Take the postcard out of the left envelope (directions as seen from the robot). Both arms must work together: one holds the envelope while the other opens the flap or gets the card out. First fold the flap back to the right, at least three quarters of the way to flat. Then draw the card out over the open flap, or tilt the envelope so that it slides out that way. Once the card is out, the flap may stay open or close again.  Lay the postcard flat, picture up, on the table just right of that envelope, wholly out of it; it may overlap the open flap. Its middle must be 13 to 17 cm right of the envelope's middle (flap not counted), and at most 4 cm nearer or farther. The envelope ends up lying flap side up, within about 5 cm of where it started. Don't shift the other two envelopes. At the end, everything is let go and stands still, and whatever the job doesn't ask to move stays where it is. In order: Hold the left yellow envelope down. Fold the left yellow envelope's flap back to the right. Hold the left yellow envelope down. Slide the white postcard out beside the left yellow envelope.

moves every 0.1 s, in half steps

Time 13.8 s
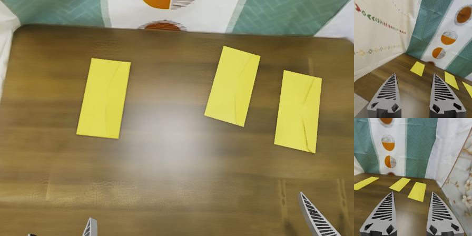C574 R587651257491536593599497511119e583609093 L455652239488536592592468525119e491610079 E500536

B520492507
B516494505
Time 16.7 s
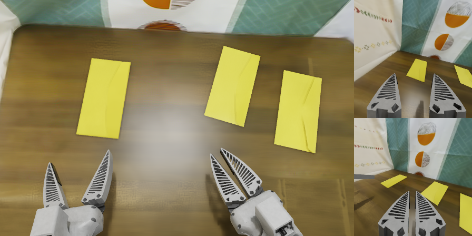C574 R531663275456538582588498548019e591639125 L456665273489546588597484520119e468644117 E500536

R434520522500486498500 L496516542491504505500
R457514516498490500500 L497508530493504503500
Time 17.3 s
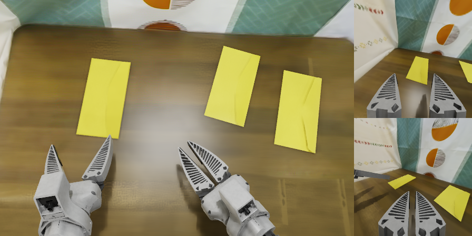C574 R512668280446538575581499559019e589646139 L456670283491554584598490517119e462649136 E500536

R453510513500490500500 L493504531495504503500e466502547
R441516517498488500500 L485514534491504507500
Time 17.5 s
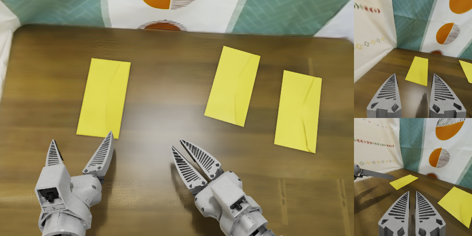C574 R508669282444539573579498562019e588648143 L455671286492556583598491516119e459650141 E500536

R428518519498486500500 L488514541489504506500
R451510515500492500500 L493506529493504503500
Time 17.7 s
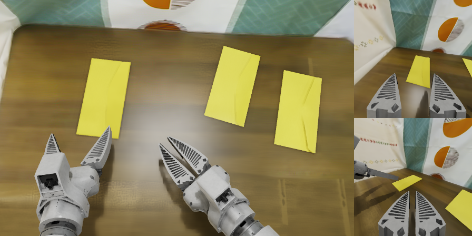C574 R502670283441539571576499565019e586649147 L454672288491558581599494515119e457650146 E500536

R453510515500492500500 L493506529493504503500
R439514517500488500500 L491514535491504503500
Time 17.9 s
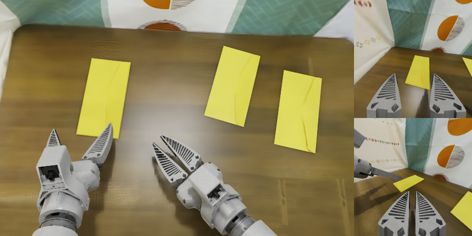C574 R496672285439539568574498567019e585650151 L454673292493560580599494513119e453649151 E500536

R428514519500486500500 L484514540489504506500
R451506515500490500500 L482506527493502505500e441476539
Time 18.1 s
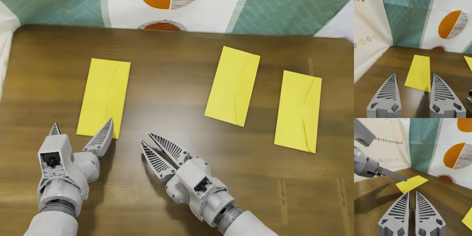C574 R490673286436539566571498570019e583651156 L453675295494563578599496512119e447647156 E500536

R451506515500490502500 L477506529493504507500
R437514514498488502500 L482510536491506505500
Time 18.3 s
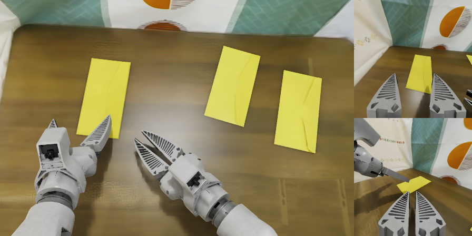C574 R485675287433539563569499573019e581651160 L452676298494565576599497510119e443644160 E500536

R426514519498486500500 L479510541491506507500
R451504515500490500500 L484506528493502505500
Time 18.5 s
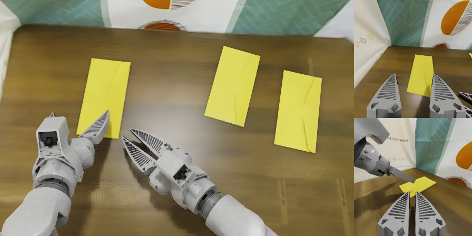C574 R479676289431540560565499576019e579652165 L451677301494567574600499508119e439641165 E500536

R451504515500490500500 L485506528493502503500
R435514514500488500500 L485512534491506505500e460462546
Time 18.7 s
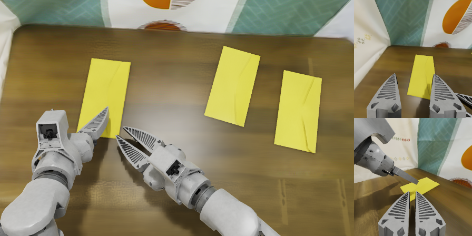C574 R474677290429540558563499578019e577651169 L451678304495569572600500507119e436639169 E500536

R426512519500486502500 L480512539491506507500e455454554
R451506513500490502500 L475502531495502505500
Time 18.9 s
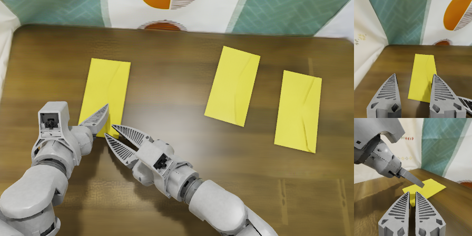C574 R469679291427540555560499580019e575651173 L450680306496571570600501505119e433636173 E500536

R453504513500492500500 L477500529495502503500
R444510511498490500500 L485506532493504503500
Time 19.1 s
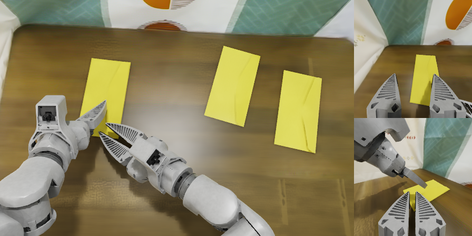C574 R465679293425540553558499582019e573651176 L448680309496572569600502504119e431633176 E500536

R445508514498490500500 L481504531493504503500e465450541
R455504513500490500500 L480502525493502503500e462448535
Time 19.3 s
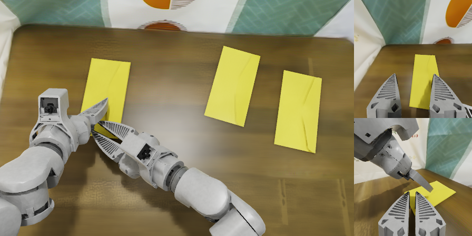C574 R459681294423541550554499584019e570649181 L448682312497574567600503501119e427628180 E500536

R462502508500492502500 L472498522495500505500
R470504508 L479496519
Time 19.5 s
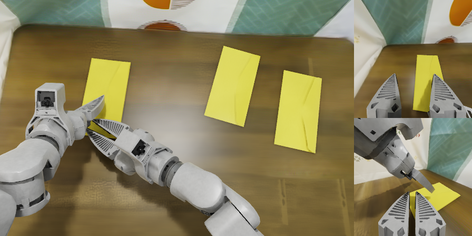C574 R456681295422540548553499585019e569649183 L446682313496575566600504501119e425625183 E500536

R473504502500496500500 L487498516
R477502503500494500500 L488500514498500502500e475464514
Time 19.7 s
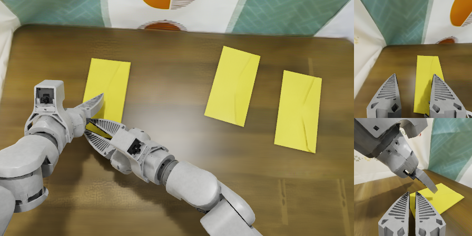C574 R453682296422540547551499586019e568648185 L446682315497576565600504500119e424623184 E500536

R483502503 L490500511e472458514
R486502502 L474492512499498504500
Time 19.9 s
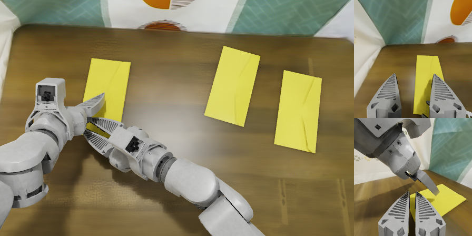C574 R452682296421540546550499586019e567648186 L445682316497576564600505500119e422619185 E500536

R484502500 L484496510
R486502500500496500500 L493500509
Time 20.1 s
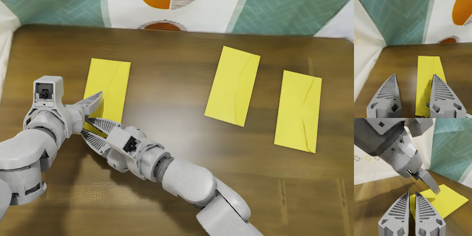C574 R451682296421540546550500587019e567647186 L444682316496576564600505500119e421618186 E500536

R488502502 L493502507498502502500e480466509
R490502500 L491500507e476460508
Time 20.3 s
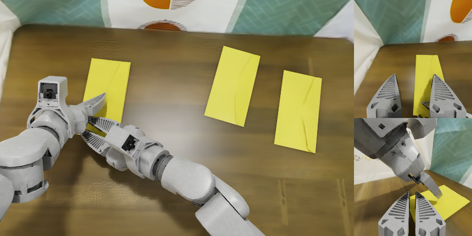C574 R450682297421540546549499587019e566647188 L447684316498577563600504498119e420616187 E500536

R492500499 L476488508
R494500499 L487492506
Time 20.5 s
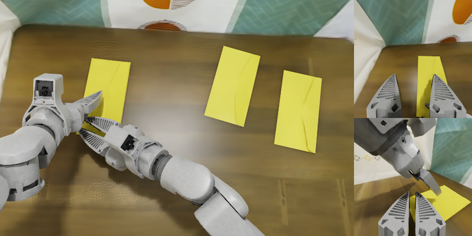C574 R450682297420540545549499587019e566647188 L444682317497577564600506499119e419613187 E500536

R496500497 L496500501
R496500497
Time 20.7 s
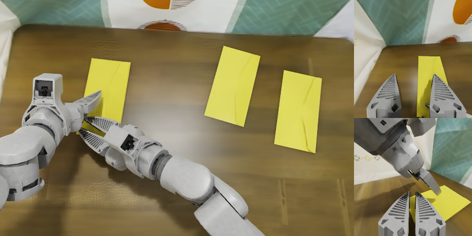C574 R450682297420540545549499587019e566647188 L444682317496577564600506499119e419613187 E500536

R496500497
hold
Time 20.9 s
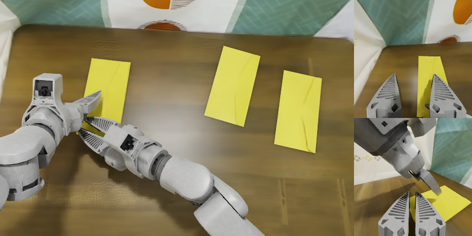C574 R449682297420540545549499587019e566647188 L444682317496577564600506499119e419613188 E500536

hold
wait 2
R502518498 L500514500
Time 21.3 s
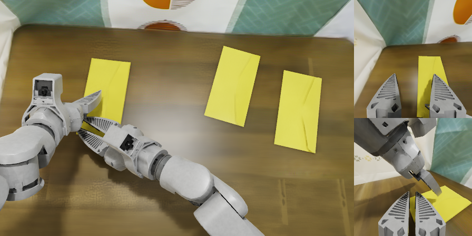C574 R449682297420540545549499587019e566647188 L444683317496577564600506499119e419613188 E500536

R503530496 L502524498
R503530496498502500500 L500528498
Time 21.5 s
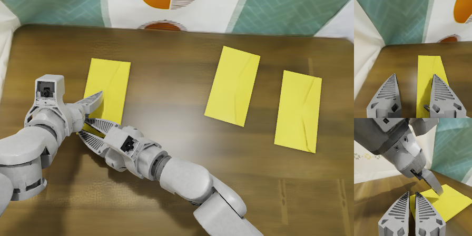C574 R449684296420540545549499587019e566647188 L444684318497577564600505499119e419613187 E500536

R504520499 L498520498
R502514500 L498516498e490488498
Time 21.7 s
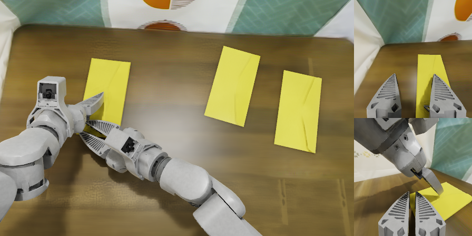C574 R450687296420541545549500587019e566647187 L445687317497577564600505499119e419613187 E500536

R502514502 L496518497e490486498
R502512500 L490506502
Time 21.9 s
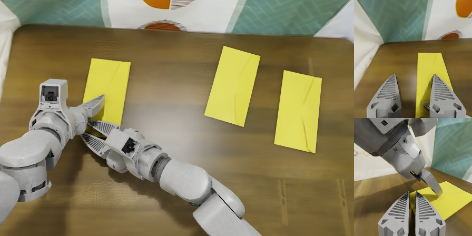C574 R449688296420541545549500587019e566647187 L444688317496577563600506499119e418612187 E500536

R504510501 L495504503
R504512499 L500506502
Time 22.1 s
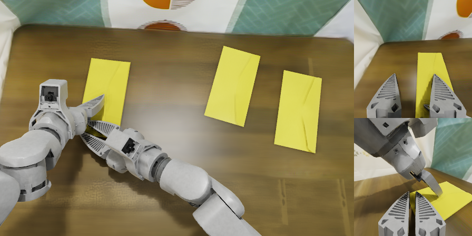C574 R449688296420540545549500587019e566647187 L444689317497577564600505499119e418612187 E500536

R506514499 L498504502
R506516499 L498506500
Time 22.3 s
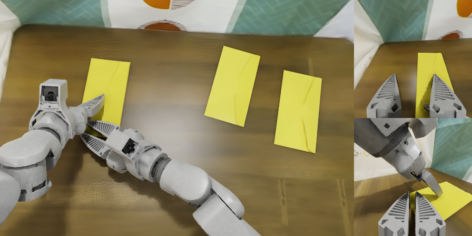C574 R449688296420540545549500587019e566647187 L444689317497577564600505499119e418612187 E500536

R509518497 L498508500
R510520498 L498510500e494492499
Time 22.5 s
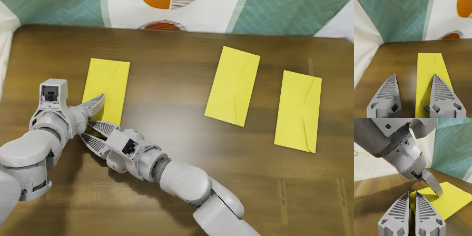C574 R449688296420539545549499587019e566647187 L444689318497577564600505499119e418612187 E500536

R510522498 L498510498e494490501
R509520495 L496508497
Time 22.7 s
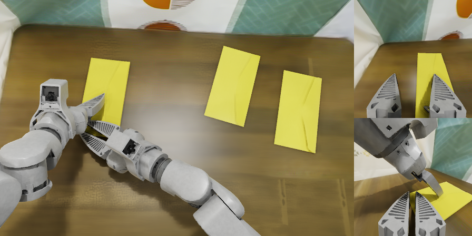C574 R449688296420539546549499587019e566647187 L444689318497576564600505499119e417611187 E500536

R509520495 L497508495
R509520495 L497508495
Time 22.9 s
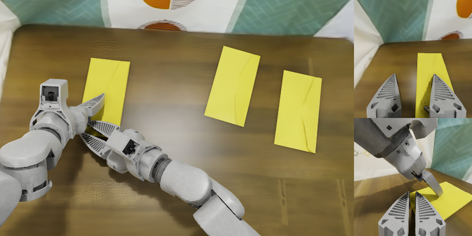C574 R449688296420539546549499587019e566647187 L444689318497576564600505499119e417611187 E500536

R509520495 L497508495
R509520497 L497508495
R509520497 L499508496
R509520497 L499508496
R509520497 L497508495
R509520497 L499508496
R509520497 L499508496
R509520497 L498508498
R509520497 L498508498
R509520497 L499508496
R509520497 L502506500
R509520497 L508502503
R509520497 L510504502
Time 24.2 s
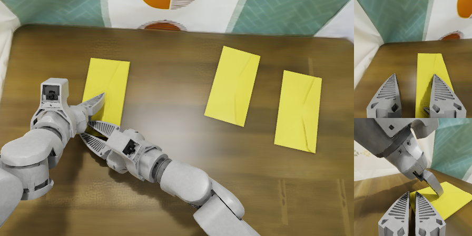C574 R449688296420539546549499587019e566647187 L444689318496576564600506499119e417611188 E500536

R509520497 L512504498
R509520497 L515504496
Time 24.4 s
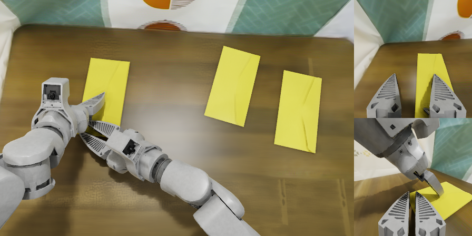C574 R449688296420539546549499587019e566647187 L445689318495576564600506500119e418611188 E500536

R509520497 L515504496
R509520497 L515500496
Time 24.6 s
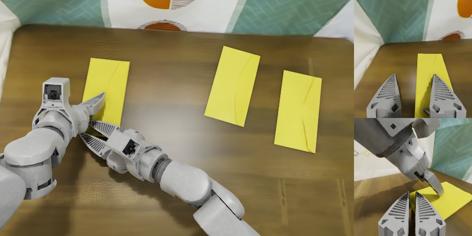C574 R449688296420539546549499587019e566647187 L445689318495576564600507500119e418611188 E500536

R509520497 L515496496
R509520497 L515492496
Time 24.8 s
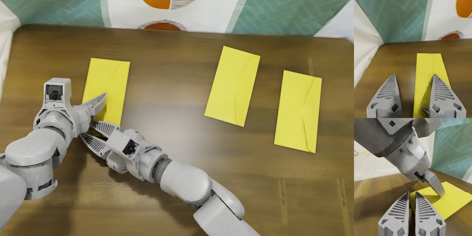C574 R449688296420539546549499587019e566647187 L446689318495577564600506500119e418611188 E500536

R509520497 L512490498
R509520497 L510486502
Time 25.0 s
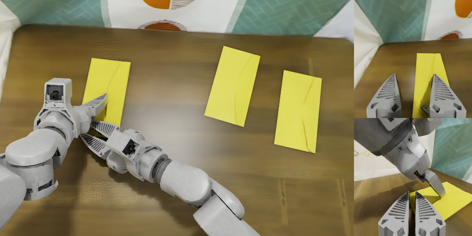C574 R449688296420539546549499587019e566647187 L446688317495577563600506500119e418611189 E500536

R509520497 L510484502e493486503
R509520497 L504488503e491484503
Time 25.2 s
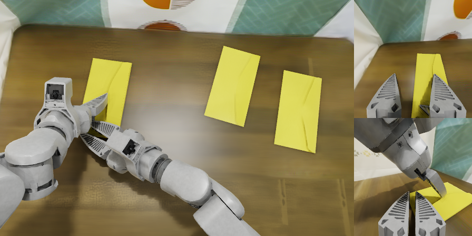C574 R449688296420539546549499587019e566647187 L447687317495577563600506500119e418611189 E500536

R509520497 L495490505
R509520497 L493494505
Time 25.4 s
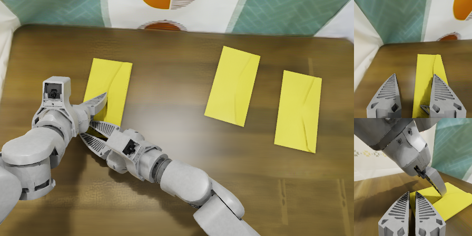C574 R449688296420539546549499587019e566647187 L446686317496577563600506499119e417609189 E500536

R509520497 L491498503
R509520497 L491498503
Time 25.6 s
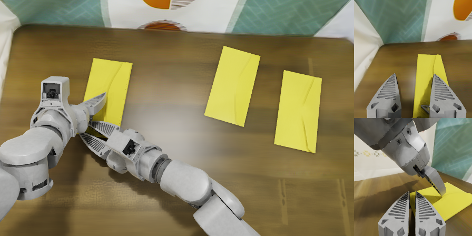C574 R449688296420539546549499587019e566647187 L446686317496577563600506499119e417609189 E500536

R509520497 L493498503
R509520497 L497498504
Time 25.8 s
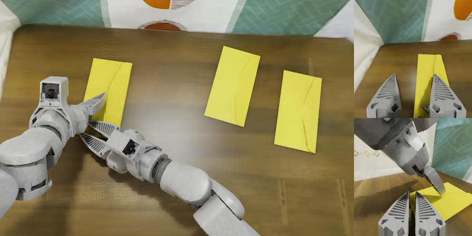C574 R449688296420539546549499587019e566647187 L446686317496577563600505499119e417609188 E500536

R509520497 L497498504
R509520497 L497498504
R509520497 L499498504
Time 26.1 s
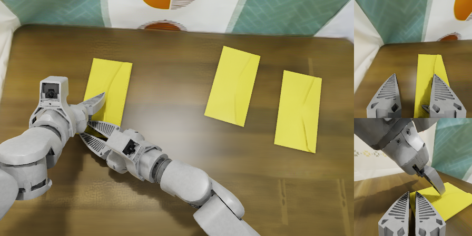C574 R449688296420539546549499587019e566647187 L445686318496577564600506499119e417609188 E500536

R509520497
R509520497
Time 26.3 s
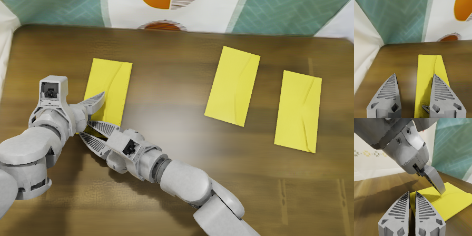C574 R449688296420539546549499587019e566647187 L445686318496577564600506499119e417609189 E500536

R509520497
R509520497
R509520497
R509520497
R509520497
R509520497
R509520497 L502510498
R509520497 L507520497
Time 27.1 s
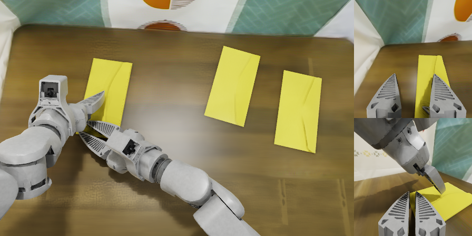C574 R449688296420539546549499587019e566647187 L445686318496577564600506499119e417609189 E500536

R509520497 L509520495
R509520497 L511514496
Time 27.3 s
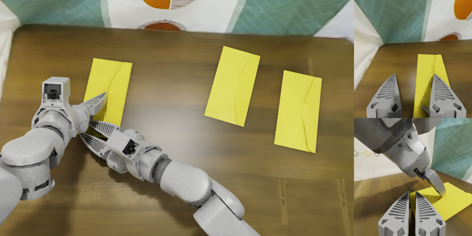C574 R449688296420539546549499587019e566647187 L446687318496577564600506499119e417609189 E500536

R509520497 L509508497
R509520497 L511506496
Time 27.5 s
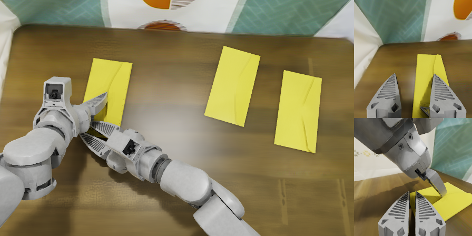C574 R449688296420539546549499587019e566647187 L446687318496577564600506499119e417610189 E500536

R509520497 L512498498500504500500
R509520497 L516490499500508500500
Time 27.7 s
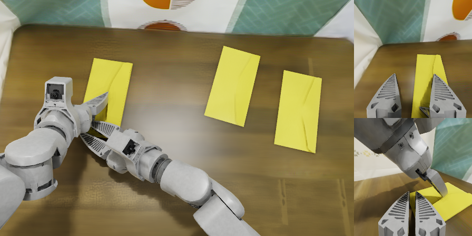C574 R449688296420539546549499587019e566647187 L447687318497576564600506498119e417610189 E500536

R509520497 L518484499498510500500
R509520497 L522480501498512500500
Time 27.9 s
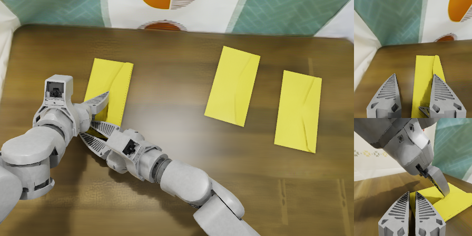C574 R449688296420539546549499587019e566647187 L449685318499577564600506495119e417608189 E500536

R509520497 L530482501498514500500
R509520497 L536484502500516500500
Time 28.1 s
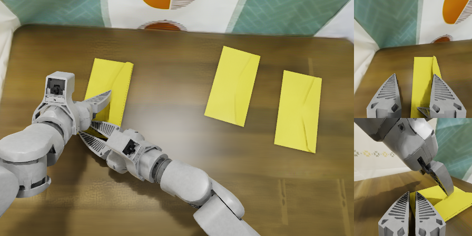C574 R449688296420539546549499587019e566647187 L451682319502576564599506490119e416607190 E500536

R509520497 L548490501500518498500
R509520497 L553496500498520500500e495476517
